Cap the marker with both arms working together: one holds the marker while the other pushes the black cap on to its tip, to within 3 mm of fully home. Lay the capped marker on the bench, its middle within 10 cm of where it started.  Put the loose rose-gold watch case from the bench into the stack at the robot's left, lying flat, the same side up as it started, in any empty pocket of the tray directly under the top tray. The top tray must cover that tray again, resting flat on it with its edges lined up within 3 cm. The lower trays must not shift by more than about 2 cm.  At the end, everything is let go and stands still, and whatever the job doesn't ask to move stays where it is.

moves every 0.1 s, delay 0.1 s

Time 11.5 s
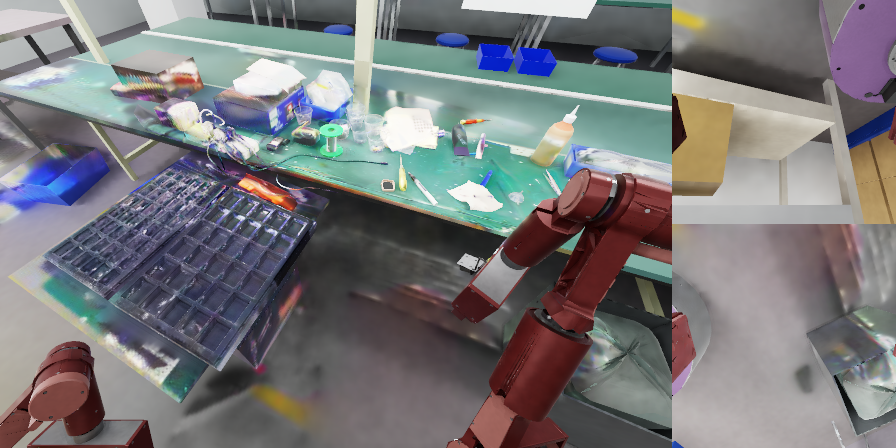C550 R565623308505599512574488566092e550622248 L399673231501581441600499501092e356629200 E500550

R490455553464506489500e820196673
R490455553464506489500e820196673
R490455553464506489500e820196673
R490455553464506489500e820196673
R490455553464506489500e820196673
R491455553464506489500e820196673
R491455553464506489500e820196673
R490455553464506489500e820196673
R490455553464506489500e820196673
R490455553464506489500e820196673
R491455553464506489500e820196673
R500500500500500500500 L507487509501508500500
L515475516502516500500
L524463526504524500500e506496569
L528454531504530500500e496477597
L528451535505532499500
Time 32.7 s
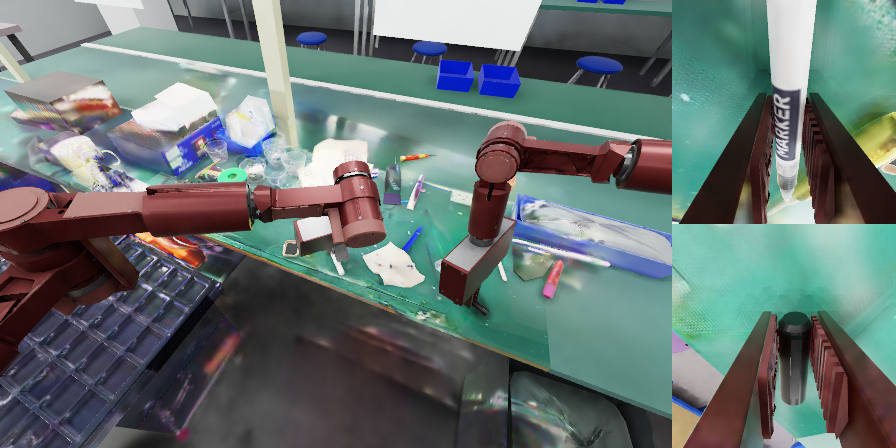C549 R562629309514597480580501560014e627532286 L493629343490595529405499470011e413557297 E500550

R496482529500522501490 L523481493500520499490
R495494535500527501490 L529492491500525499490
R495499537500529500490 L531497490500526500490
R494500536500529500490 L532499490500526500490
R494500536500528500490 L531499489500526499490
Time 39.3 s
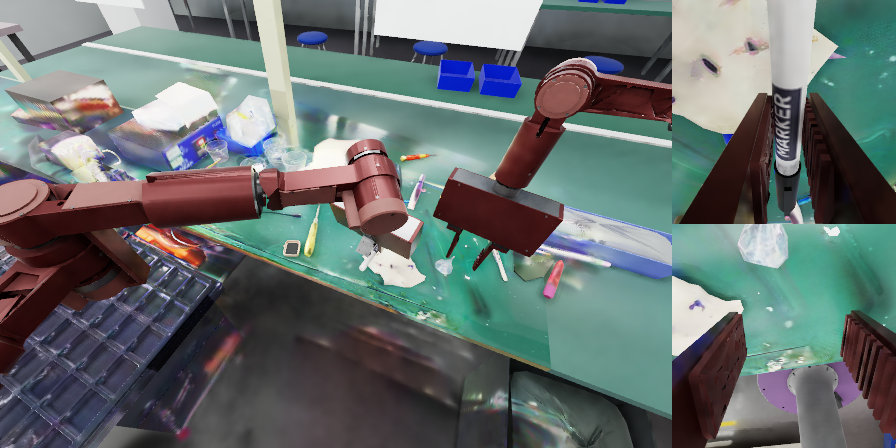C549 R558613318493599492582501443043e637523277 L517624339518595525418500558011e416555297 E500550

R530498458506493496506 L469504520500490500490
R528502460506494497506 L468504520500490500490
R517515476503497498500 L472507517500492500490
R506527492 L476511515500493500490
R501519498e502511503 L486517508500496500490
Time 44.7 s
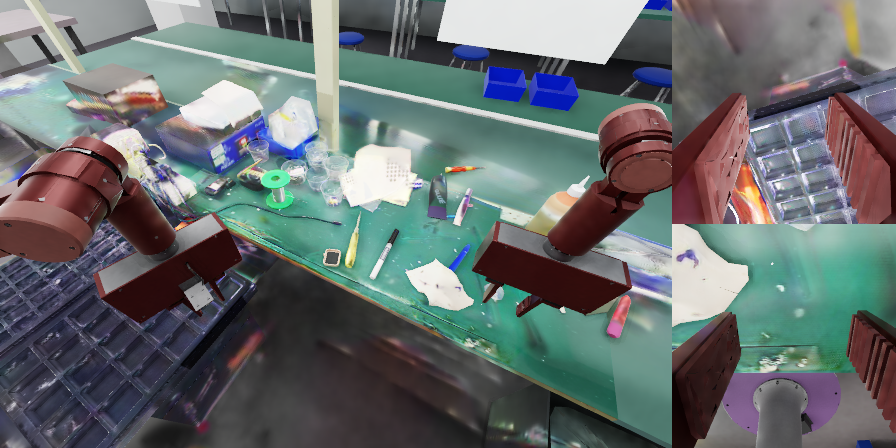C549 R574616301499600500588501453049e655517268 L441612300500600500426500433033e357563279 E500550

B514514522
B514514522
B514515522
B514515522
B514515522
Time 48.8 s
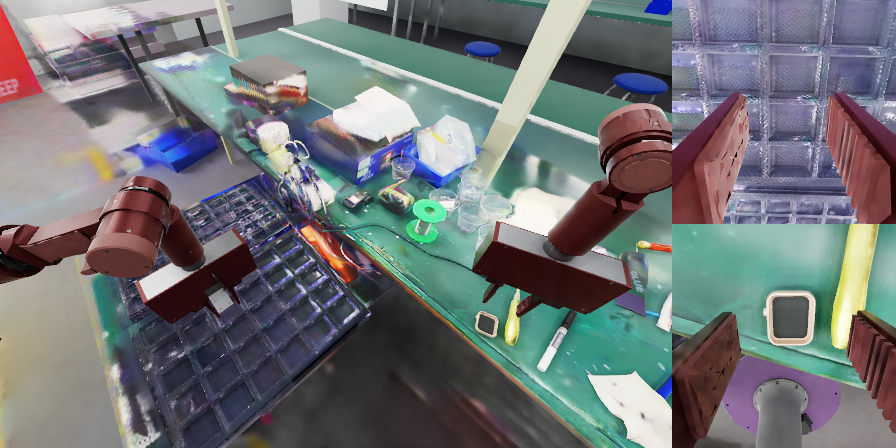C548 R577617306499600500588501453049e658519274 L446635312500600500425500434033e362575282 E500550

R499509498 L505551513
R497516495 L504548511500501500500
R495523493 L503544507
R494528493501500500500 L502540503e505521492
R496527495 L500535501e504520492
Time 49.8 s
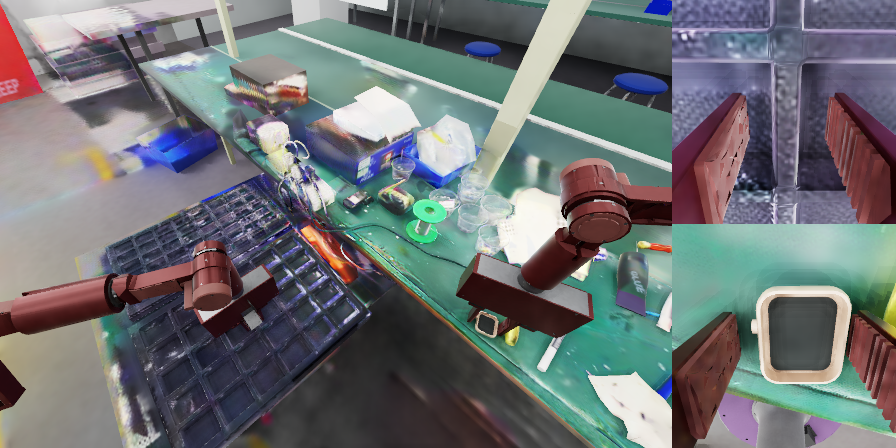C548 R574633303499600501588501453049e656525278 L448670317500600500425500434033e367591277 E500550

hold
hold
R500500500500500500460 L500500500500500500466
R500500500500500500460 L500500500500500500466
R500500500500500500464 L500500500500500500488
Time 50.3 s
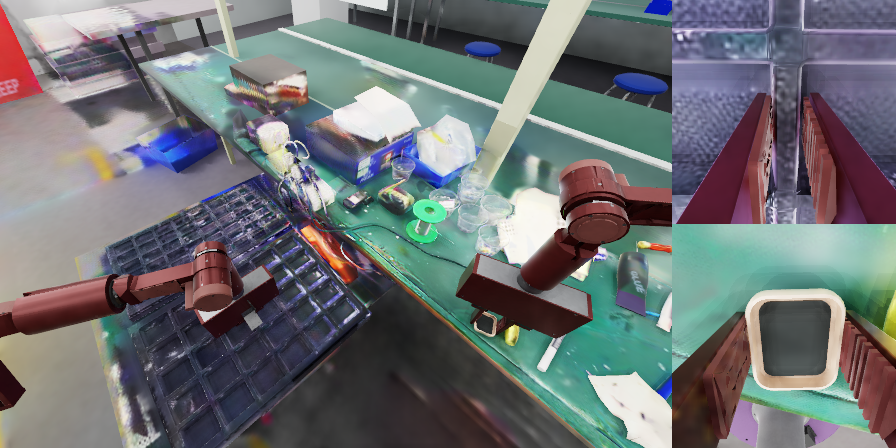C548 R574634303499600501588501453037e656525278 L448670318500600500424500435010e367591277 E500550

R500500500500500500464 L500500500500500500490
R499500500500500500464 L500500500500500500490
L500500500500500500490
R500490500 L499492499
R500480500 L498484498
R493470500500497500490 L496477498
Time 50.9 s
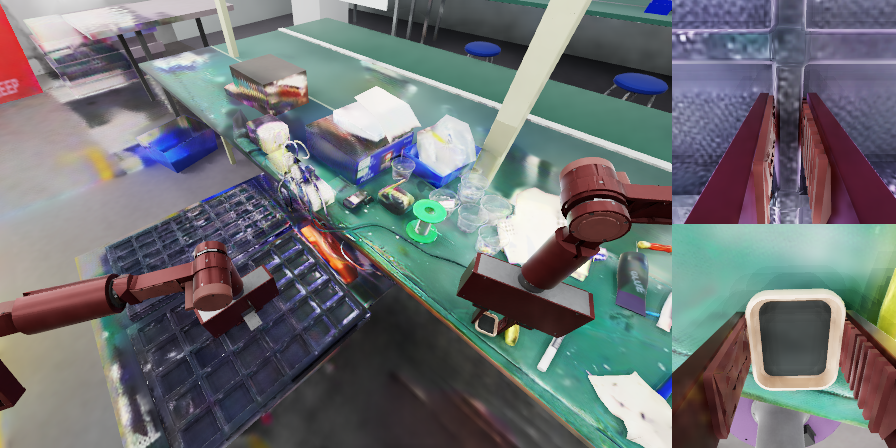C548 R575632303499600501588501453037e655524278 L448669317500600500424500435010e366591277 E500550

R485464499500494500490 L495470500
R464476498501487500490 L487474511
R446491497502480500490 L480480520
R438498496502477500490 L475489526
R437500495501477500490 L475494529
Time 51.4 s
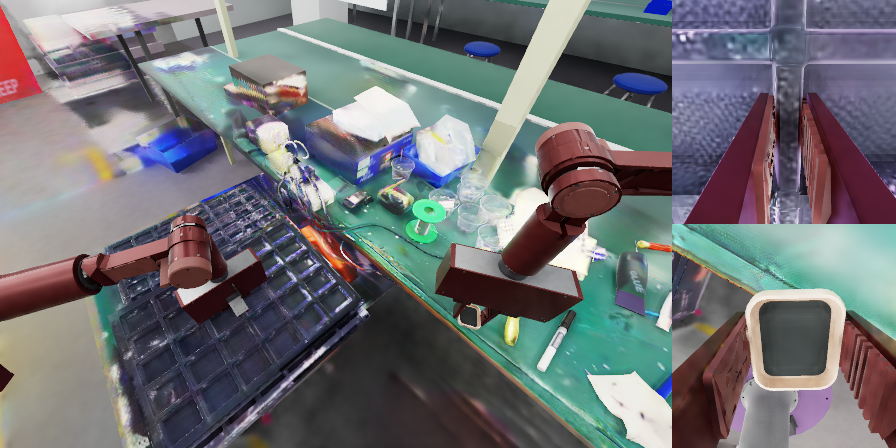C548 R558621301499600502596501474037e643519284 L442657321500600500424500435010e363585277 E500550

R437500495501476499490 L474496530
R437500495501476500490 L474496530
R437501495501477500490 L474497530e497498499
R437501495502477500490 L474497530e499499500
R437501494502477500490 L485498516
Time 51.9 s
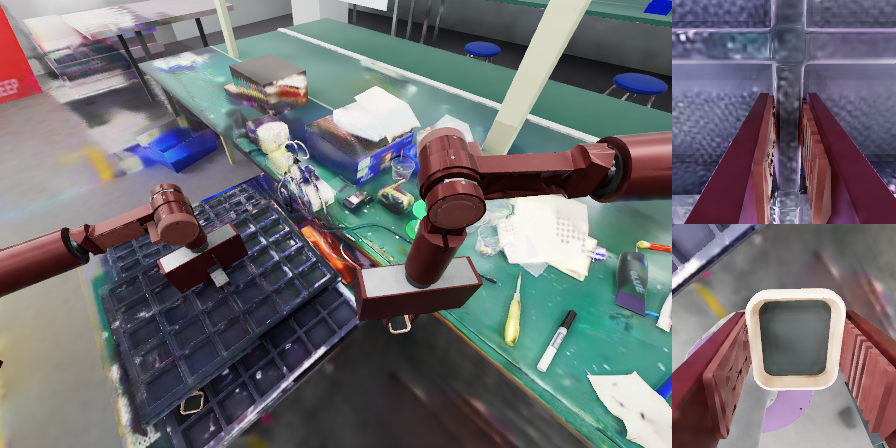C548 R525621299498600504598501517037e614522296 L428655337500600500424500435010e360582277 E500550

R438502495501478500490 L496500503
R440510496501480501490e447521507
R443518496501482501490e449526504
R450528496500485500490
R455534497500489500490
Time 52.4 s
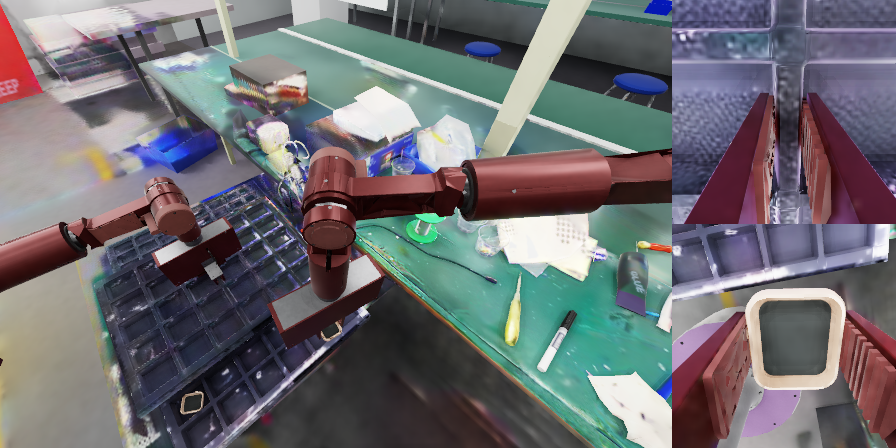C548 R492627298495600505584502554037e585533300 L424655340499600500425499434010e359582277 E500550

R461538498500491500490
R465540499499492500490
R477540499499496500490e477539496
R488539499e488538497
R495539500
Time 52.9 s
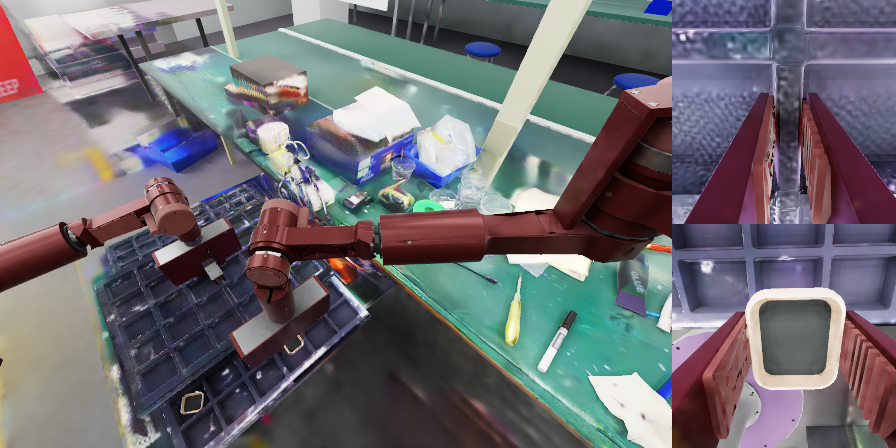C548 R478646297494600504578502563037e569547298 L424655340499600500425499434010e359582277 E500549

R497537501
R497537500
R498537501e497534494
R499521499e500524496
R499506498
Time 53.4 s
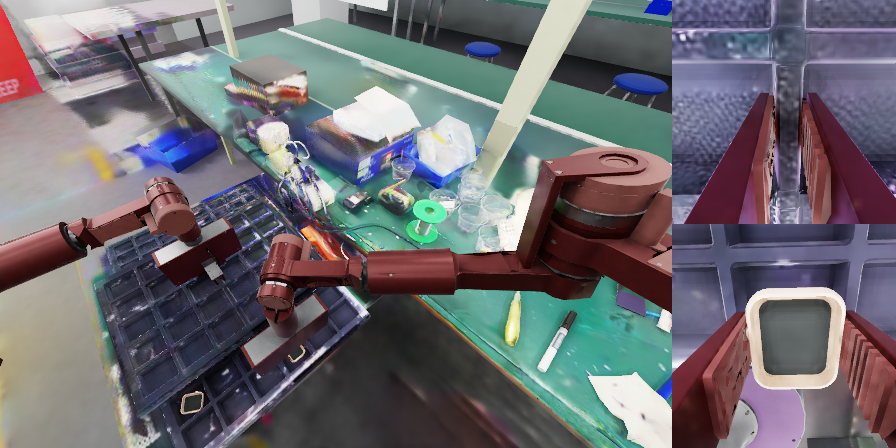C548 R477666298495600504577502563037e567562296 L424655340499600500425499434010e359582277 E500549

hold
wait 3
R499504500500499500490
R499508501
R500513502
R499516502501499500490e500519496
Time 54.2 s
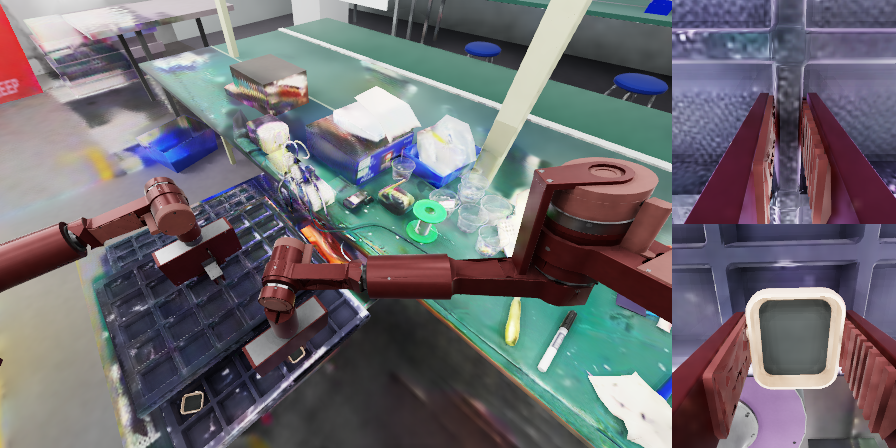C548 R477667299494600504577502563037e567565295 L424655340499600500425499434010e359582277 E500549

R499515501e501521495
R499513500
R500512501
R500511500
R499511500e500516495
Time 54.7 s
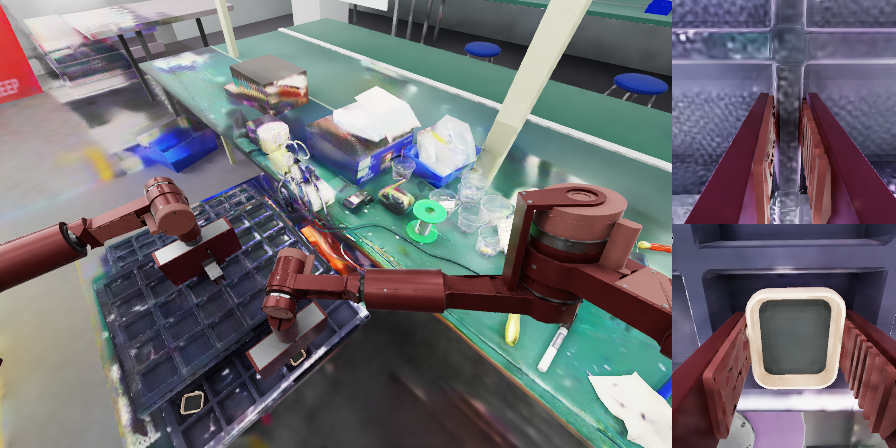C548 R476675299494600505577501564037e566572293 L424655340499600500425499434010e359582277 E500549

R499511500e501518494
R500506499
R500502500
hold
hold
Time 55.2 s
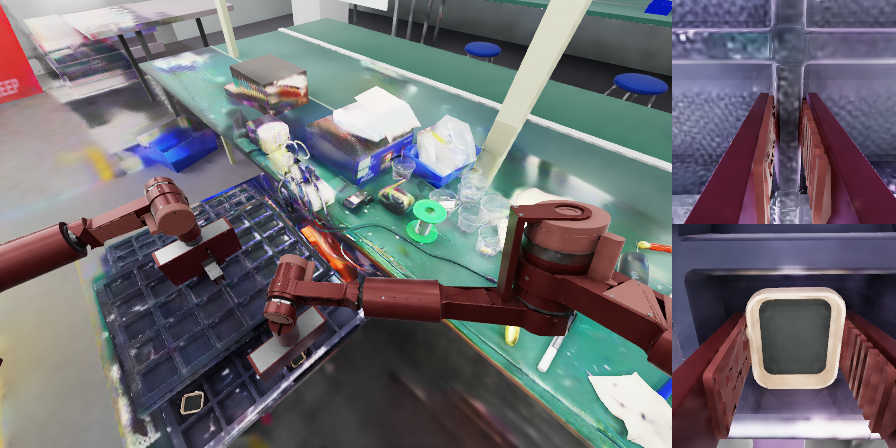C548 R476678299494600505576501564037e566576292 L424655340499600500425499434010e359582277 E500549

hold
hold
R500500500500500500514
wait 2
R500500500500500500491
R500499500500500500491
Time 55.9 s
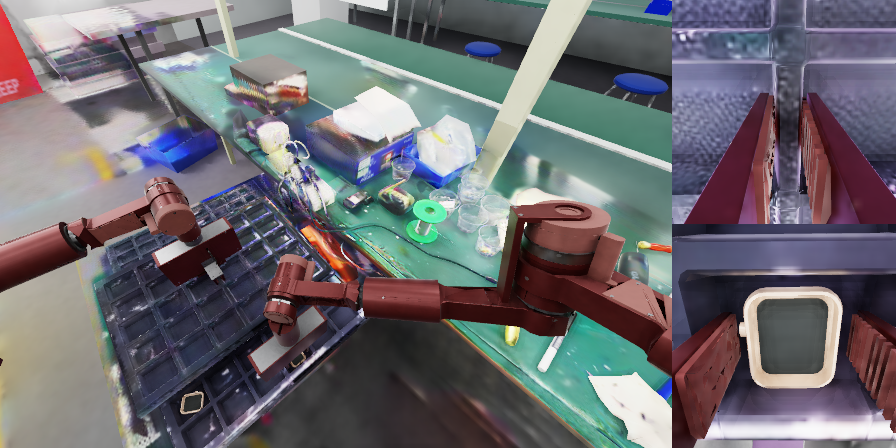C548 R476678299494600505576501564044e566576292 L424655340499600500425499434010e359582277 E500549

hold
hold
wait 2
R500495500
R500491500
R501486500
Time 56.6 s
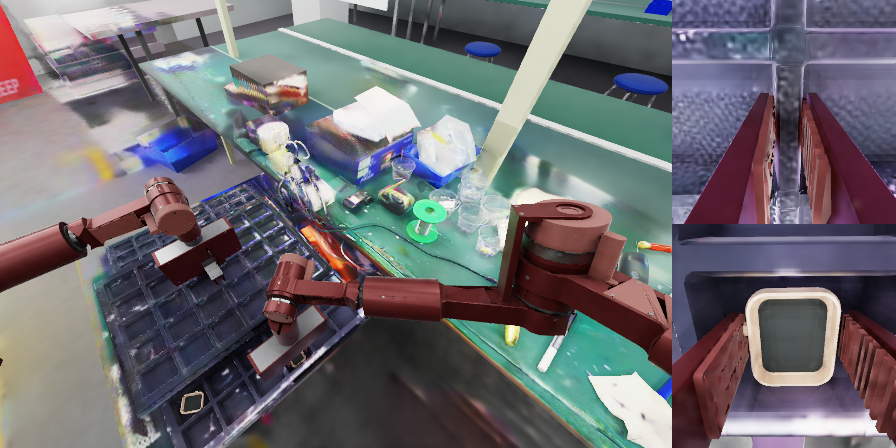C548 R476677299494600505576501565041e567575292 L424655340499600500425499434010e359582277 E500549

R501482499
R501474499e506497503
R501467499e507495504
R502465499
R502464499
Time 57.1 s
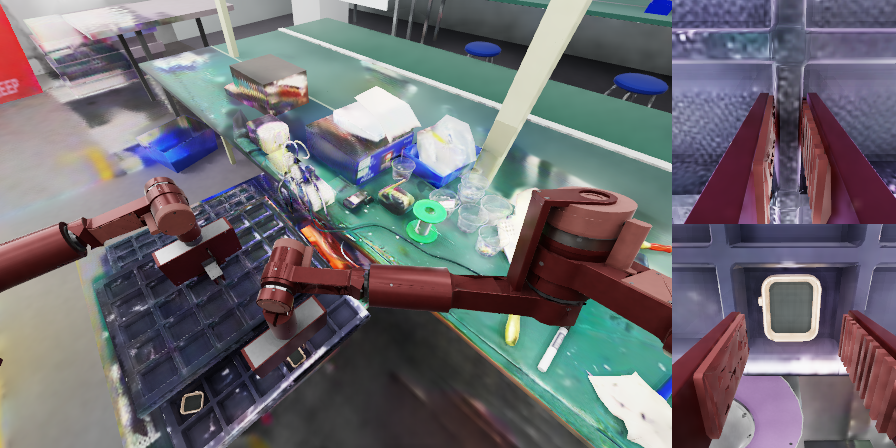C548 R476664298494600505576501565041e569573294 L424655340499600500425499434010e359582277 E500550

R501479500
R500494501
hold
hold
R504489496
R507479492
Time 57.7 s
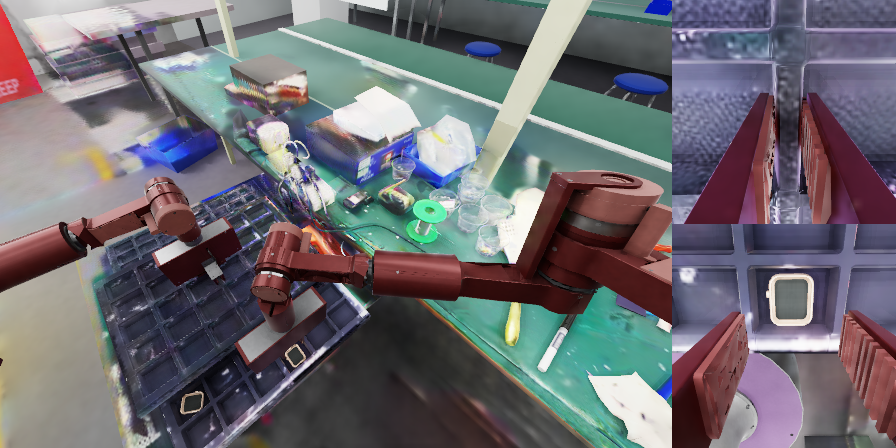C548 R477656298494600505576501565041e571568296 L424655340499600500425499434010e359582277 E500550

R513472485500500500504 L507500492
R518467479 L513501484
R524470473500500500511 L521502475
R527474470500500500510e521494505 L525503470
R528476469500500500513e520496504 L527504468
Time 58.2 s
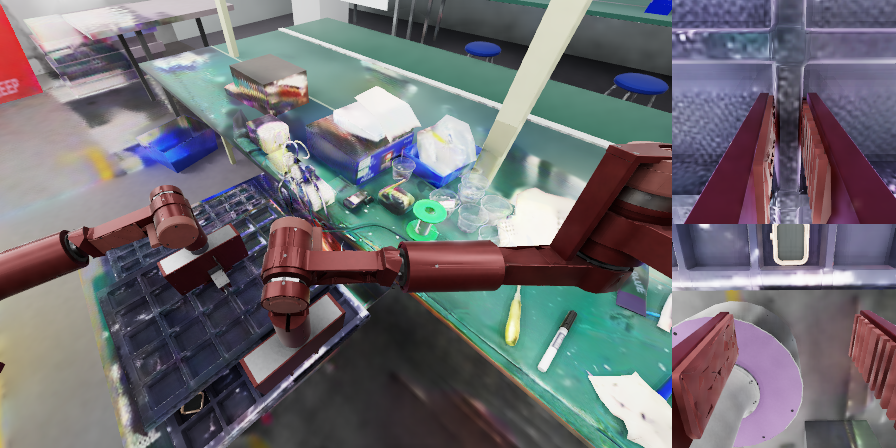C548 R486642287494600504577502564052e578562299 L432655333500600500425500434010e360583277 E500550

R527477468500500500510 L527504467
R515486482 L525507470
R504496497 L523510473
L516518482
L509524491e507517494
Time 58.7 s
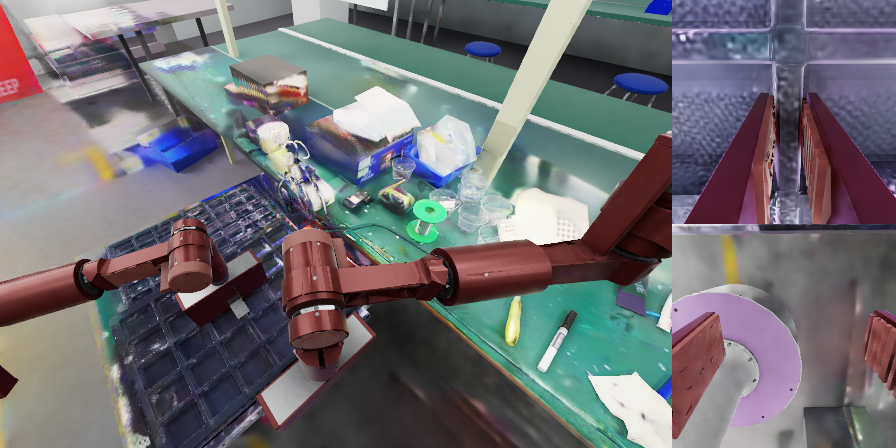C548 R495635277495600504576501564063e585560300 L446660317500600500424500435010e364589276 E500550

L504524497e506516493
L503522498
L503516500
L502511501
L501505501
